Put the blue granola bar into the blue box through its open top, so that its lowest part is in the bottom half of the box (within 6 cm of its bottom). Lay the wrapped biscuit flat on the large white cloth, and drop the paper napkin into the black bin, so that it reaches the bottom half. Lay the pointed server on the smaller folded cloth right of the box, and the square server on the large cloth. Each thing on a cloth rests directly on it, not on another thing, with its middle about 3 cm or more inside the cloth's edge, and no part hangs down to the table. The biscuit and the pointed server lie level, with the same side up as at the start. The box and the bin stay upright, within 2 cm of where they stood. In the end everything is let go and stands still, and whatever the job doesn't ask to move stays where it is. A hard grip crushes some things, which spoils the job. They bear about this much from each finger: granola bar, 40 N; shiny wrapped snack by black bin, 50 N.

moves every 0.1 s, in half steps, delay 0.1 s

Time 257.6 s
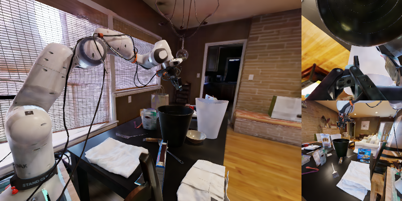C512 R554531477544589512473500596050e433482391

hold
R499498494
R499496494
R497496494
R496498499
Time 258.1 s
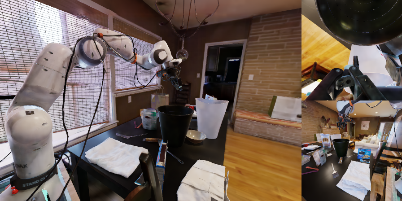C512 R555531477545588512474500596050e433482391

R496500499
R498500500
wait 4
R506496485
R510492468498498502500
R514508444495494505500
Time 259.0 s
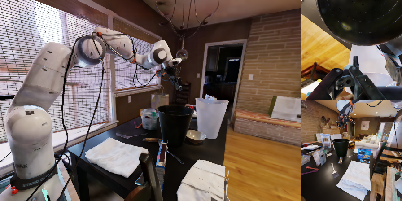C512 R554530476545589512474500597050e432481390

R518524425493490509500
R516534427493490511500
R514544427494488513500
R513550434494486515500
R511556434494484517500
